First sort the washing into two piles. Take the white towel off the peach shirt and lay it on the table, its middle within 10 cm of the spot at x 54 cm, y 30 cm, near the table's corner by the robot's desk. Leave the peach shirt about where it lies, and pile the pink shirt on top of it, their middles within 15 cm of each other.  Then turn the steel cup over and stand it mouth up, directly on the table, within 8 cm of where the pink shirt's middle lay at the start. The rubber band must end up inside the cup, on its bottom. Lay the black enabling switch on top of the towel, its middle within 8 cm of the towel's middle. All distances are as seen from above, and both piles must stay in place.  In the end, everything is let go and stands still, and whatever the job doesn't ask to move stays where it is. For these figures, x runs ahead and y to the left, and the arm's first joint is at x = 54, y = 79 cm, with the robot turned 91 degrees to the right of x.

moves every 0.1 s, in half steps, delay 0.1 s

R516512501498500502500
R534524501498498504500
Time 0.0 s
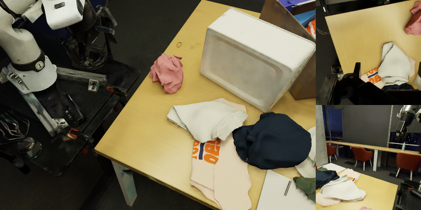C552 R464606377523596514555475580087e353521436

R572552504496496506492
R606574504494496510492
R640594505492494514487
R662606503491494516493
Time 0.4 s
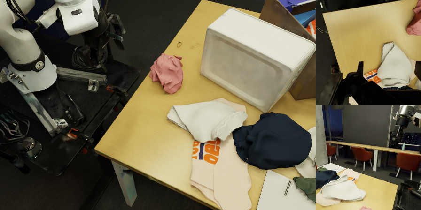C552 R473615379520597511553479582077e362519432

R674612500489494518488
R676616494489494518493
R676616490487494518488
R677614488487494518493
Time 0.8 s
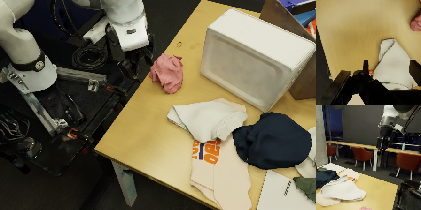C552 R495631382512599508550487585063e386521423

R678614488487494516489
R678614490487494516494
R678620490490496512490
R674624492490496512495
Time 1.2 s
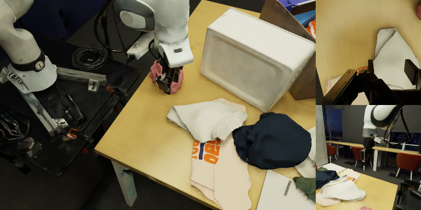C552 R517648383504600504547495588050e412532416

R662622491492498510493
R650620491494500508500
R622596490496502506495
R598574487496502504500
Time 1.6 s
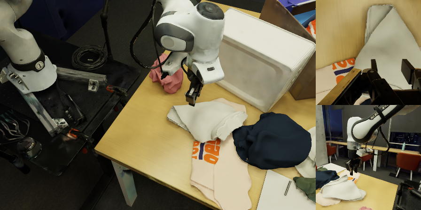C552 R537667384501600502546498589043e431548413

R564540486
R541512485
R524494489
R514486490
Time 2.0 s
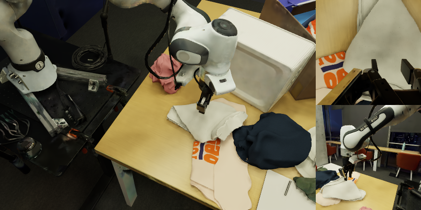C552 R544673384501600502546498589041e438558411

R508486492
R506490492
R504494494
R504500498
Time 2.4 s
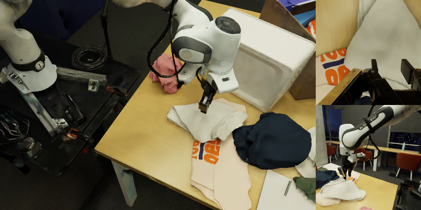C552 R545671383500600501547499588041e438558411

hold
hold
hold
hold
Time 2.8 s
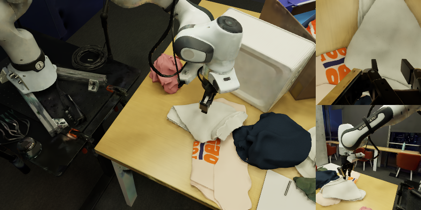C552 R545672383500600500547500588041e439559411

hold
R498496498
R498496498
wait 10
R502516504
R508536506
R510564508
R512590506
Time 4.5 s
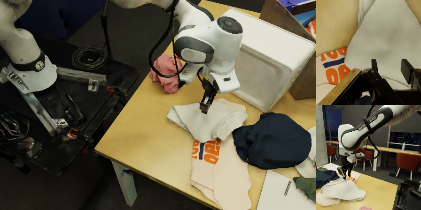C552 R545673383499600500547500588041e440560411

R514594502500500498493
R520588499498502496493
R518560499498502496478
R516536501498502494483
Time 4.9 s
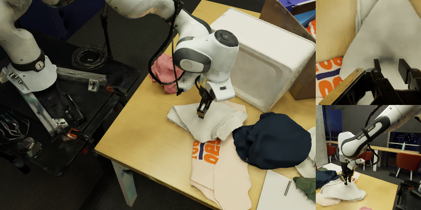C552 R544685384497600501546501589031e442565411

R512518502498502494469
R506510504498502494479
R500510504498502494483
R494510506498502496489
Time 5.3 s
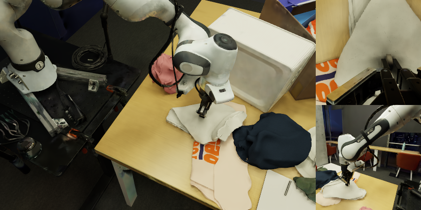C552 R544686384498600500546501589010e442566411

R494510506498502496490
R494508506500502496490
R494506506500502496490
R494506504
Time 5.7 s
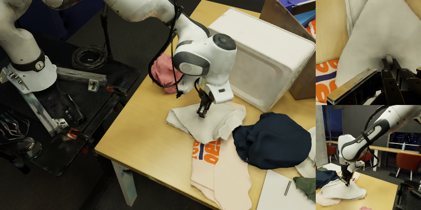C552 R544686385498600500546501589009e442566411

R494506504
R494506504
R494506504
R494504504
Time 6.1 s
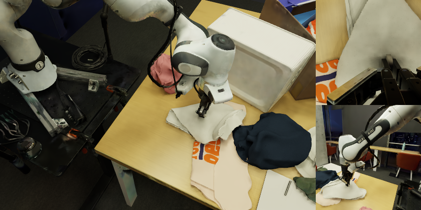C552 R544687385500600500546500589009e442565412

R496502504
R498502504
hold
hold
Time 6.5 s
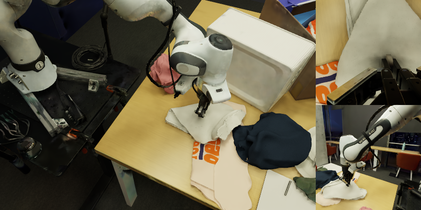C552 R543687385500600500547500588009e442564412

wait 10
R502482502
R502462502
R498418500
R492376500
R462350495
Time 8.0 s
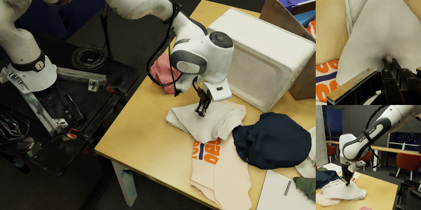C552 R544682385501600500547500588009e440560412

R430342490
R374374484
R331410476
R297446473
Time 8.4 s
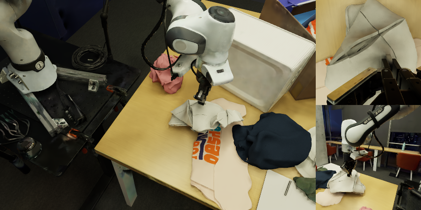C552 R535663384500600500549500587009e430547413

R285466473
R283474475
R285474479
R293478479498496496491
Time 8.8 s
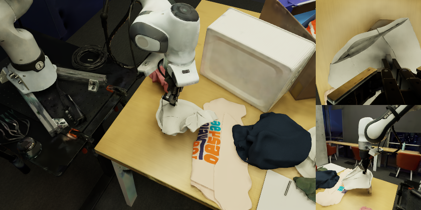C552 R507662379497600501549501587009e414533415

R303480477498496494491
R343506471498494494491
R383532464498494494491
R445564456498492494491
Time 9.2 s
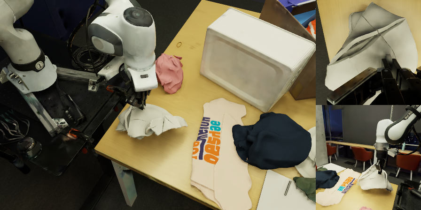C552 R484663376497600501550500586009e402526416

R496588450498492494491
R532602447498492494491
R552614442498494496491
R554604446498494498491
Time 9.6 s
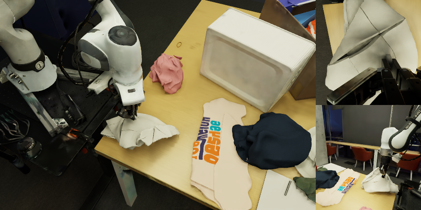C552 R479676371499600501550500587009e407529412

R554590450498494498491
R545558461498492498491
R537528471498492496491
R529508477498494496491
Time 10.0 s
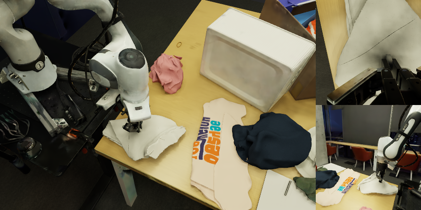C552 R482687367498600501550501587009e416536408

R525502481498494496491
R521502483500494496491
R519502483500494496491
R517504485500494496491
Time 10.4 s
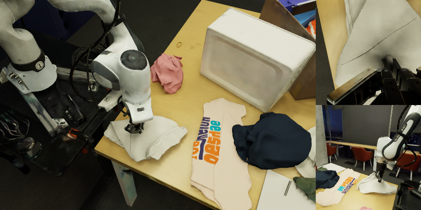C552 R484687366499600500549500587009e417537407

R512504490
R506504496
hold
hold
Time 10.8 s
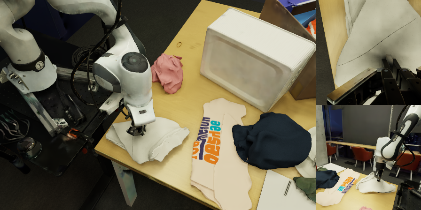C552 R485687365500600500548500588009e417537406

hold
R498500502500500500526
R498500502500500500526
R498500502500500500525
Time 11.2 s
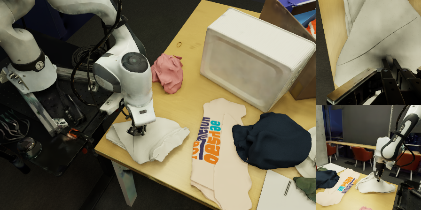C552 R486687365500600500547500588014e417538406

R496500502500500502515
R496500502500502502506
R496498500
R496498500
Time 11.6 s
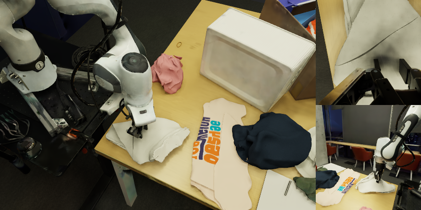C552 R486688365500600500547500588034e417537406

R498496500
R498496500
R498498500
R498498500
R498498500
R498478500
R498458500
R498416506500502500513
R500376512500502500513
R506362548500514500517
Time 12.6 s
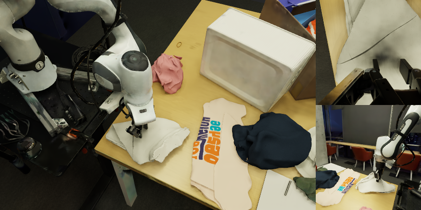C552 R486682365500600501549499587047e414535409

R509362580498524500508
R514392627498538500510
R513422659498548502500
R510446672498556504506
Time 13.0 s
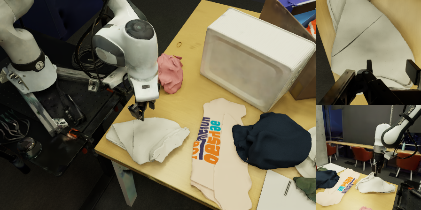C552 R492665379501600502563498578058e406528416

R510458676496560504500
R512460673496560502507
R514460667496562502500
R515462665496562502505
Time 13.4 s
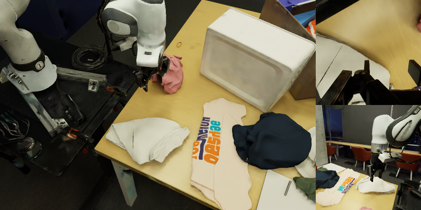C552 R497660407501600502584498554065e403525424

R517466663496562502500
R519478661496562502500
R525488661496562502500
R529506649494558502500
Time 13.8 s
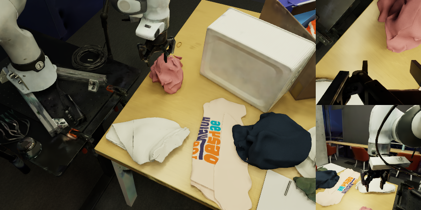C552 R500657434501600502597499524067e402525430

R531522639494554502500
R530530607496542504500
R529534579496534504500
R525524539496520502500
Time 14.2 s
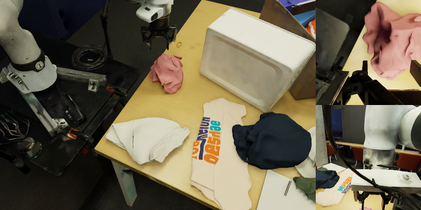C552 R502660454500600502600500500067e406526435

R520514513496510500500
R516504499496504500500
R512498494
R510498494
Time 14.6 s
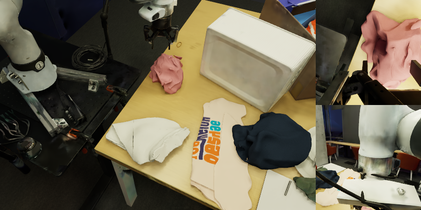C552 R504662456500600502600501495067e409528436

R508498494
R506500496
R504500496
R500502498
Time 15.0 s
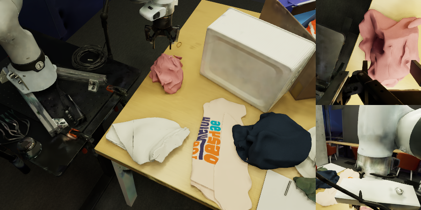C552 R505661455500600500600500495067e409528436

hold
hold
hold
hold
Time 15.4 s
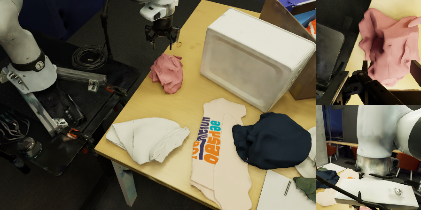C552 R505662455500600500600500495067e409528436

hold
R504514506500504500500
R508530508500508500500
R510554510500508500500
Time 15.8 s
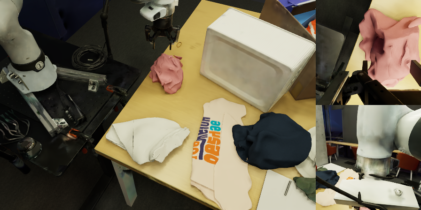C552 R505662456499600500600501493067e411529436

R512572512500508498500
R514576510500506496500
R514572508
R512548508500502496460
